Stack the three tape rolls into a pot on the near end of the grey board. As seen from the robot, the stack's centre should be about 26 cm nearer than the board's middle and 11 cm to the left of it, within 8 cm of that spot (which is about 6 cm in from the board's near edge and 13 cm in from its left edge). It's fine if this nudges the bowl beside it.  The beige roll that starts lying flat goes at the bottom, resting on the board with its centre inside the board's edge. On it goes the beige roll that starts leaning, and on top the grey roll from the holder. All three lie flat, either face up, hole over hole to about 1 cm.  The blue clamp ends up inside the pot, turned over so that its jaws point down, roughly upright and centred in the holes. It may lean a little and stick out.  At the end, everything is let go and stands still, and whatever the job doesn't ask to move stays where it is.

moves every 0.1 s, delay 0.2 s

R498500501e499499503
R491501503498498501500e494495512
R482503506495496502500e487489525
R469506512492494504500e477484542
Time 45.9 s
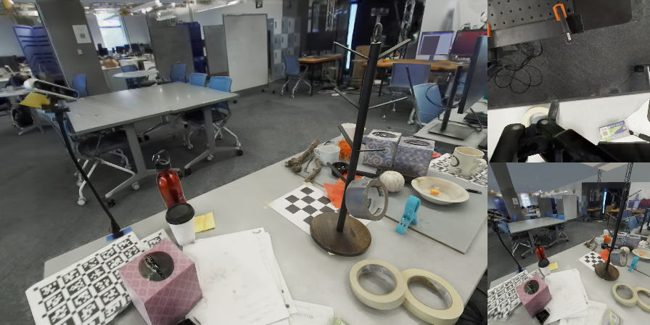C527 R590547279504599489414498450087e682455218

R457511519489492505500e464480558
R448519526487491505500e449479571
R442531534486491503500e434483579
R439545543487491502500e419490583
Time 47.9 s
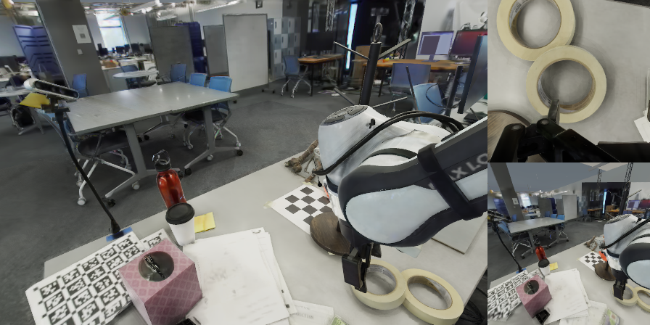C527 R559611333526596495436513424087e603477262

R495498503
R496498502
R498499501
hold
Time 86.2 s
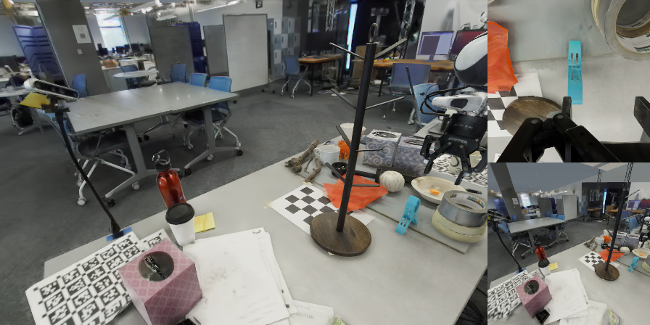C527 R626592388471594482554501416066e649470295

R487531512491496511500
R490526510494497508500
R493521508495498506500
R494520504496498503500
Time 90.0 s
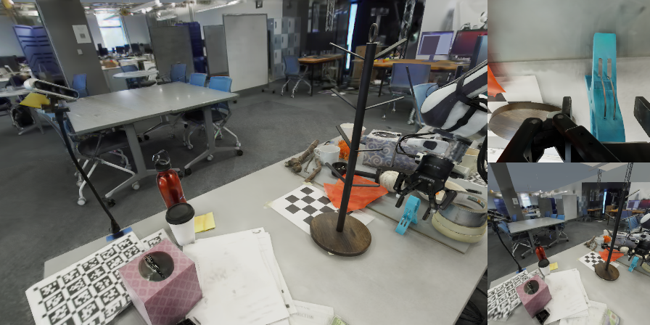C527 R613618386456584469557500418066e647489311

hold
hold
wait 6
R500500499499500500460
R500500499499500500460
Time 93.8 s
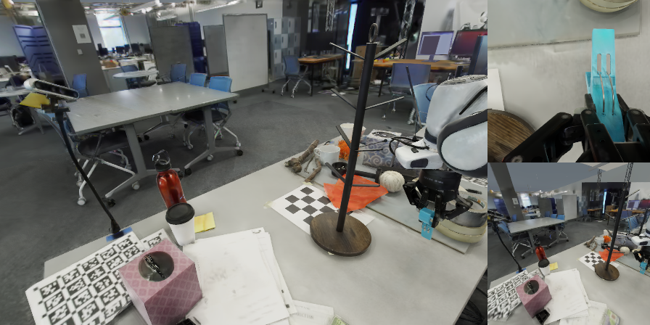C527 R611609366515599503554495416023e629466280

R498503473515502480490
R498506476515502479490
R498511479515502478490
R497514483515502476490
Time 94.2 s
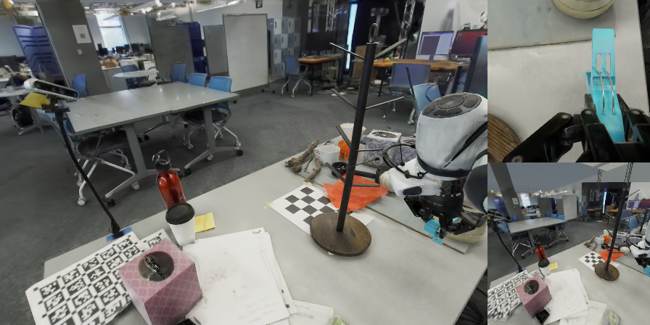C527 R609608357535592518552496415023e620466270

R496517487516502475490
R493518493516502474490
R490519498516501474490
R489520501517501474490
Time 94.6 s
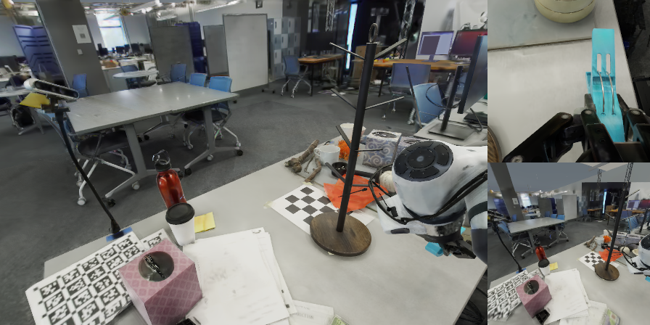C527 R607612349554579528550497413023e608472260

R488521501515501476490
R489522501514501478490
R490522501512501482490
R493521501509501485490
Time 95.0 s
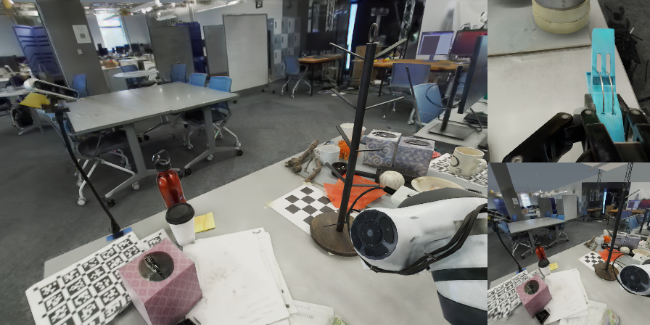C527 R603617346571559538548498412023e594487252

R496516501506502490490
R498514501504502493490
R499513499502503495490
R500513498502503496490
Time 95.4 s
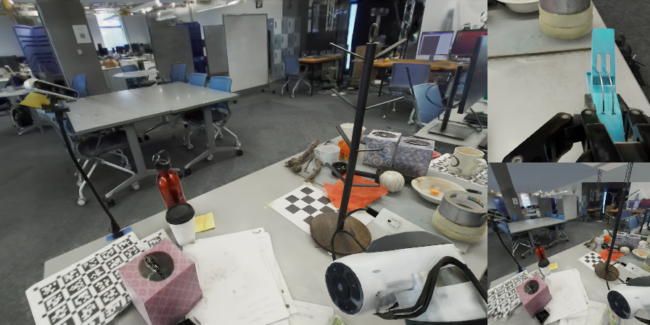C527 R600621346578545544550500413023e587500249

R501514496501504496490
R502512496501503497490
R503513496500503498490
R503514496500503499490
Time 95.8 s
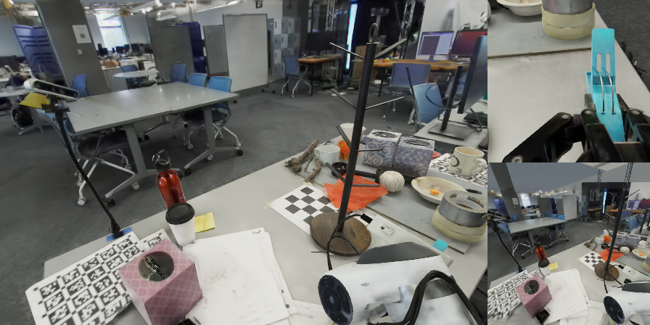C527 R599624346579541546550501413023e585505248

R504512496499504499490
R504510496499504499490
R504508496499504500490
R504507496499504500490
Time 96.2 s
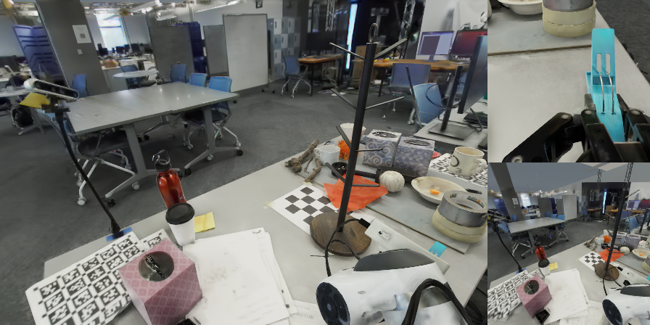C527 R599625346580539546550501413023e584507248

R504507495498504500490
R505506495498503500490
R504506497498503500490
R503504499
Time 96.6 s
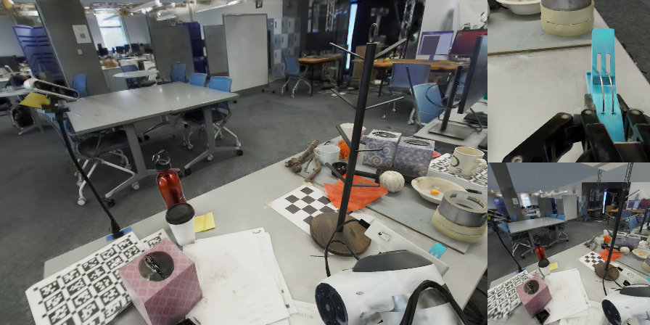C527 R599626346580539545549501413023e584508248

R502503500
hold
hold
hold
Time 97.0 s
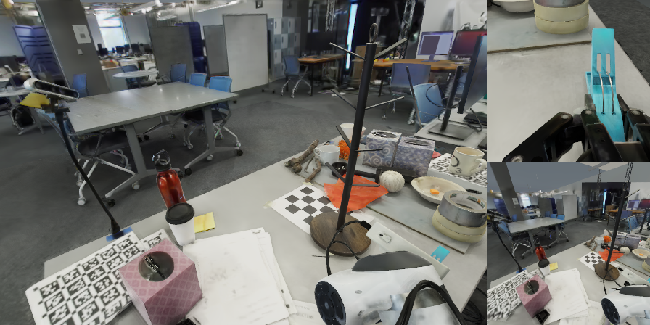C527 R600627345581540543546501411023e583509249

hold
hold
hold
hold
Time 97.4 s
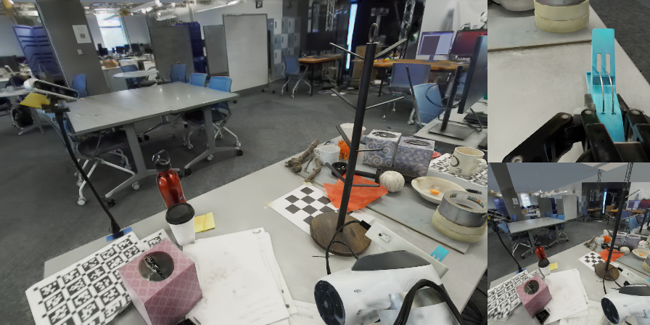C527 R600628345581540543547500411023e583509250

R499499499500499500540
R499498499500499500540
R499498499500500500540
R499498499501500500540
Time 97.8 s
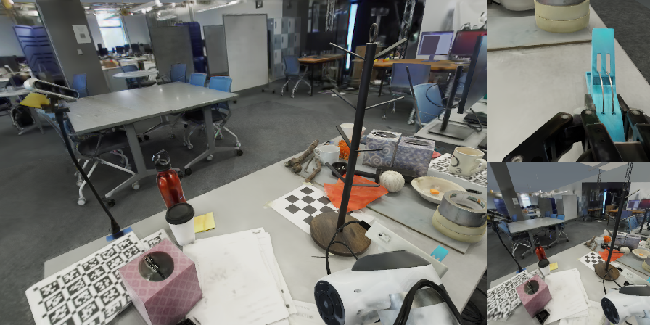C527 R600628345581540543547500412027e583509250

R500498499500500502538
R500497500499500504530
R502495501496500509522
R505493502493499514513
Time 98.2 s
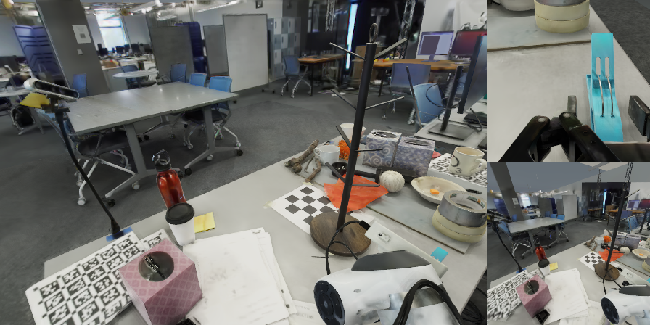C527 R600628345581540543547499412061e584508250

R509490502490500520505
R512488501488500523500
R513487499486501526500
R513487496485501527500
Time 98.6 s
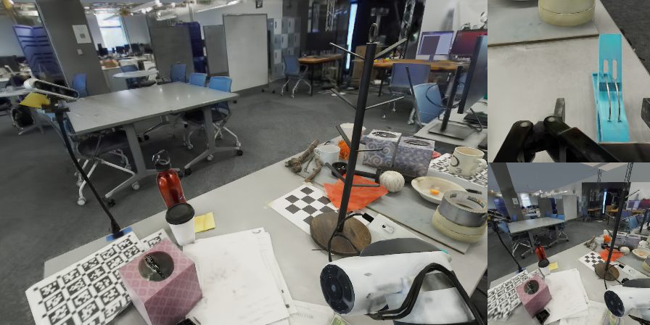C527 R600627347576550542548500412078e586503251

R513487494485501527500
R512487493485500528500
R510487492486500528500
R509487491486500528500
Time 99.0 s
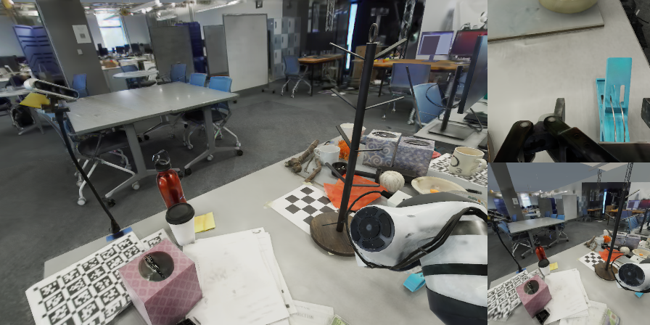C527 R603624350563570533547500412078e594488259

R507488490486500527500
R505489489486499527500
R504490490487499527482
R503490491488499526482
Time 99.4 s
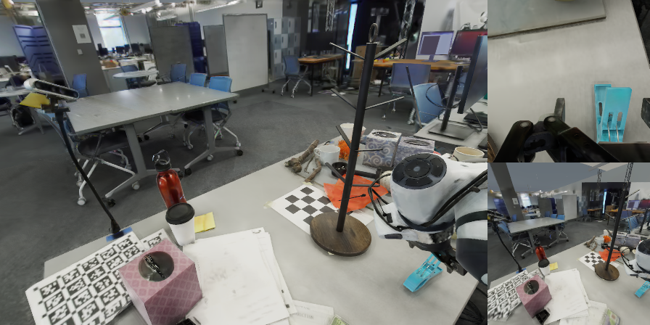C527 R606622351545587522546499411078e607476268

R501491492492499519483
R500492493494498516493
R498494492495498515500
R498497492495498515500
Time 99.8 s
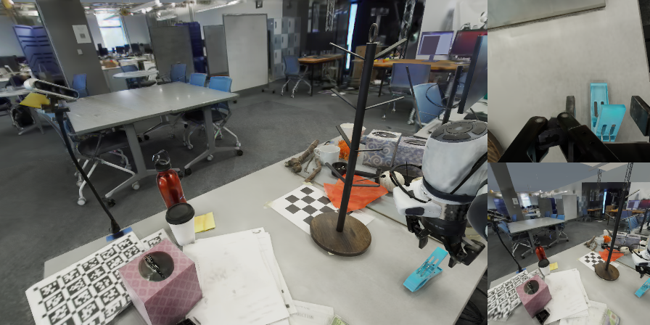C527 R609620352526596511545498411060e621469276

R500497494496499514500
R502496495498499510500
R501496496499499508500
R499496495500498505500
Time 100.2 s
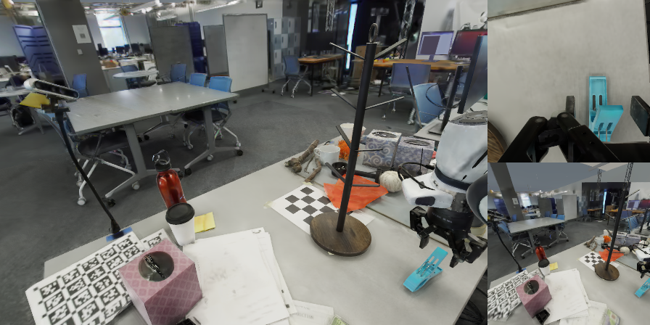C527 R609620351514599504546498411060e627466279

R498497494501498504500
R499497494501499503500
R499497494502499503500
R500497495
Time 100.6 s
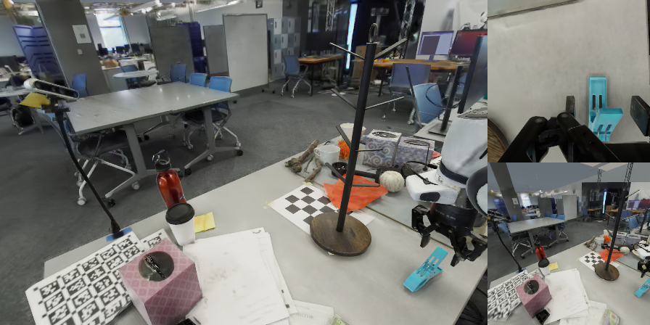C527 R609620351510599503546498411060e630466281

R501497497
R501498498
hold
hold
